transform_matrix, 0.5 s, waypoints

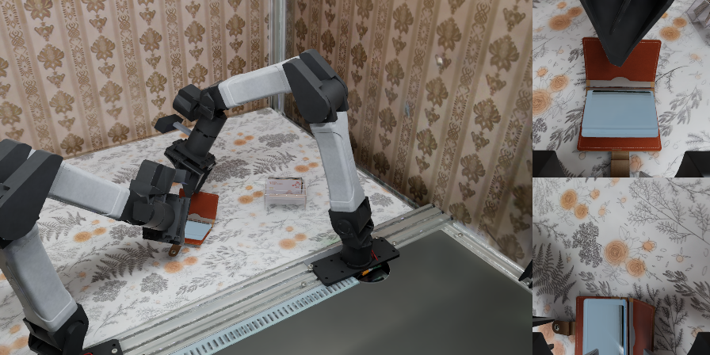R 310 -55 83, 9 52 -85, 69 -65 -32, 45. L 210 35 40, 53 -49 -69, -68 -74 0, 36. Camera -630 252 762, 74 -39 -55, -47 -88 0
right matrix: 0.715 0.694 0.087 0.310 0.564 -0.646 0.516 -0.055 0.414 -0.319 -0.852 0.083; gripper: 0.045
left matrix: 0.510 -0.676 0.532 0.210 -0.463 -0.737 -0.492 0.035 0.725 0.005 -0.689 0.040; gripper: 0.036

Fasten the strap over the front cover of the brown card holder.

right gripper: 0.044
left matrix: 0.526 -0.682 0.508 0.203 -0.491 -0.731 -0.474 0.044 0.695 0.000 -0.719 0.016
